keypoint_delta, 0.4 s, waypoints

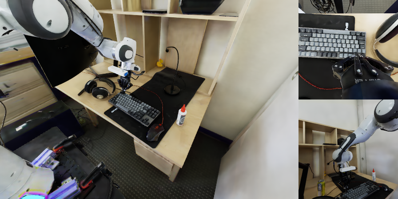R -187 500 669, -21 94 -26, -80 -1 60, 0. Camera 555, 0 65 76, 100 1 0

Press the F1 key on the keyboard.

R503493507504500494497500500
